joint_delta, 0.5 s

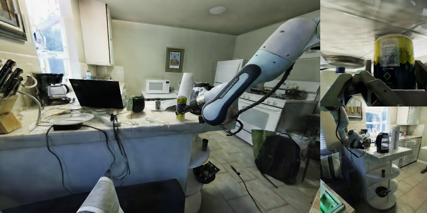R joints 3 23 10 -131 9 210 -11, 700 125 43, 81 14 -56, -17 98 0, 66. Camera 134 617 293, 82 -49 -28, -50 -86 4

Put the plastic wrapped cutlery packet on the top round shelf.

R499498501499500492502521
